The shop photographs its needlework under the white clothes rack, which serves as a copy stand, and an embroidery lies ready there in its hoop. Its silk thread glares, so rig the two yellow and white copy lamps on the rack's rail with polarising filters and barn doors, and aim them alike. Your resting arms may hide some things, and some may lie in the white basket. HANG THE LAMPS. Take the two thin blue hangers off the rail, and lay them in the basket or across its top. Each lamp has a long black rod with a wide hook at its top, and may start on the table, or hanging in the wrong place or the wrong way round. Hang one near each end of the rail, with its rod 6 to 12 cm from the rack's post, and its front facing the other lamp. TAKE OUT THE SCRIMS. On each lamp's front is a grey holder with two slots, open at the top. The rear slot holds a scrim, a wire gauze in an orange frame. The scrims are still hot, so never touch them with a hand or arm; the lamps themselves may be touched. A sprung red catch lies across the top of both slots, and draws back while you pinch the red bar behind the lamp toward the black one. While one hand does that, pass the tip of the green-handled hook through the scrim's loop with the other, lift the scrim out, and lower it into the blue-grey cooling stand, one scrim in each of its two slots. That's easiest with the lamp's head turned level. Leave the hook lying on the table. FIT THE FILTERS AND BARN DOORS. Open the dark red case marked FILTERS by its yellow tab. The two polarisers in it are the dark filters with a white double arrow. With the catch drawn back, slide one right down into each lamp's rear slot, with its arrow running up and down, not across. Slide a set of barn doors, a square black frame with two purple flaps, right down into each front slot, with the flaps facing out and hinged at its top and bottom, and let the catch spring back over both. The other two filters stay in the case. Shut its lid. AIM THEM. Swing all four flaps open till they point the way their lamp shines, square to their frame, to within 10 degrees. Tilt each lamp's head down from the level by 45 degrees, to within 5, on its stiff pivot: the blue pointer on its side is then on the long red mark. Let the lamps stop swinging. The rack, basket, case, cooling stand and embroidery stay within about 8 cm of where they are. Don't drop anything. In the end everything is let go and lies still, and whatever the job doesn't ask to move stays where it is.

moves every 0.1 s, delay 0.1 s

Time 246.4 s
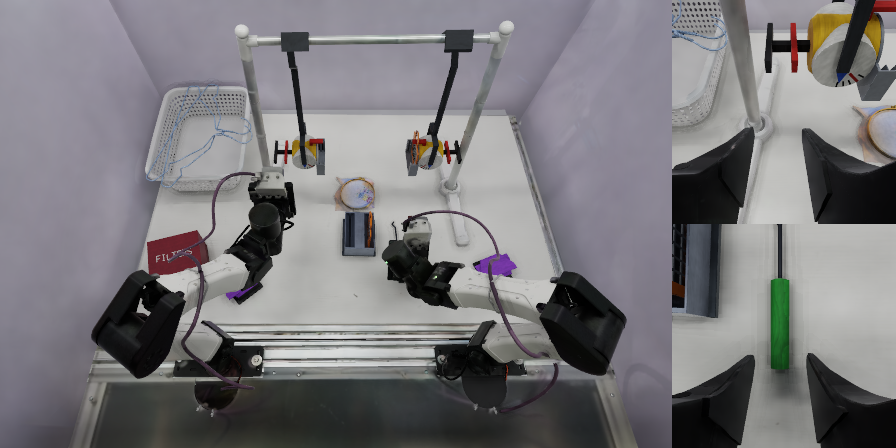C560 R544729355496565576600503503044 L468696391503507600600500497042

R523471514510505498500 L514498494498501498510
R525471519512505498500 L517497493497501498507
R526468527516503498500 L523503488494500499500
R525472529517501497500 L526512484490499500500
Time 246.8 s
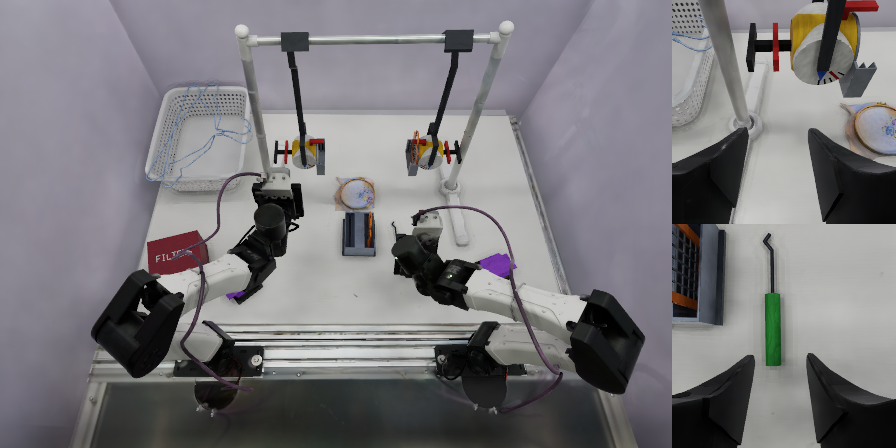C560 R550721358499559580600503499044 L473694389507508599600498493051

R524473532518499497500 L528520480488499501500
R521467535519498499500 L530524478487498502500
R516463536521497500500 L528526478487496503500
R513461537521496501500 L528526478488495503500
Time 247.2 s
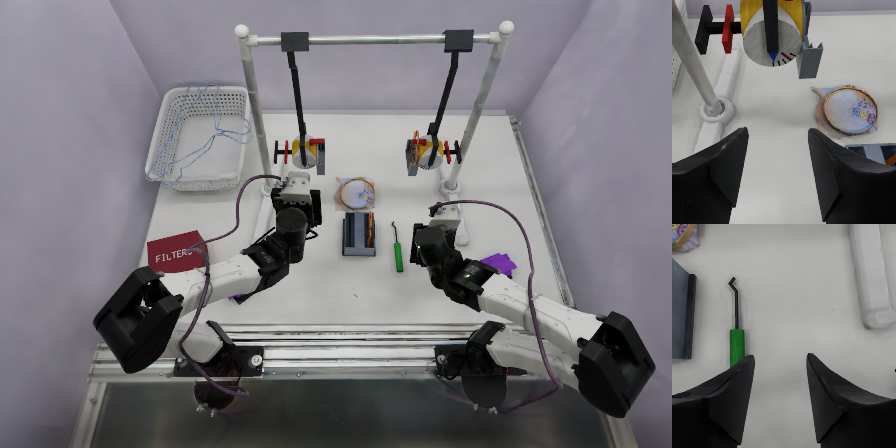C560 R561716365504549587600499496044 L486697383511516598599497489051

R505469528518495501500 L516520484491495503500
R505470529517495501500 L515519484492494503500
R506469530518494500500 L516519483492494503500
R511467535519495500500 L525519480492494503500
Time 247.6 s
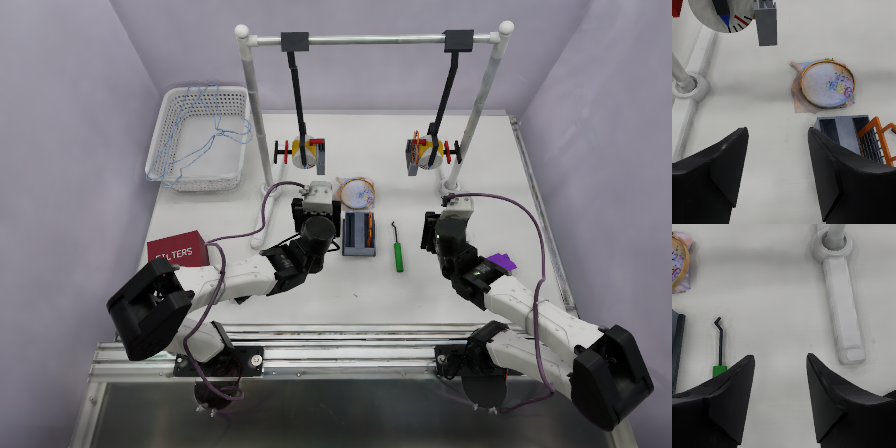C560 R566711372504539592600497497044 L495701378511523597599497489051

R508471529517496500500 L519517483494495503500
R506469529518495500500 L516519483494494503500
R506466529519494500500 L514520482495493503500
R512462534522495501500 L521520480494493503500
